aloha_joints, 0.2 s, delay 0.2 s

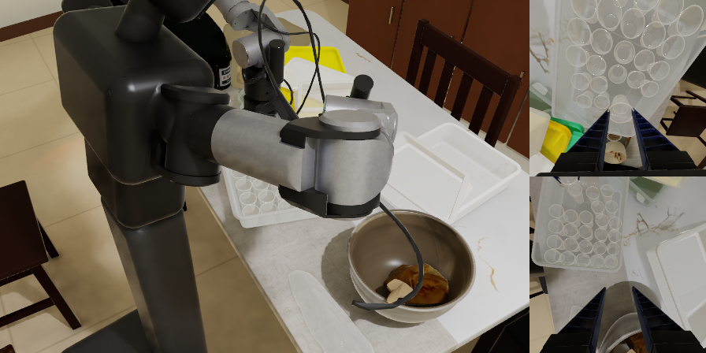R joints -76 -101 80 -129 -96 44 -118, 327 -241 166, 23 37 -90, 95 -30 12, 49. L joints -104 40 -94 -106 93 69 90, 304 31 118, 0 0 -100, -100 0 0, 41. Camera -289 -807 978, 42 58 -70, 81 -59 -1
[-1.814, 0.693, -1.632, -1.851, 1.629, 1.204, 1.569, 0.40, -1.331, -1.770, 1.400, -2.254, -1.669, 0.769, -2.064, 0.47]

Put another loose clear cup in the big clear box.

[-1.797, 0.680, -1.653, -1.842, 1.604, 1.183, 1.565, 0.37, -1.331, -1.770, 1.400, -2.254, -1.669, 0.769, -2.064, 0.46]
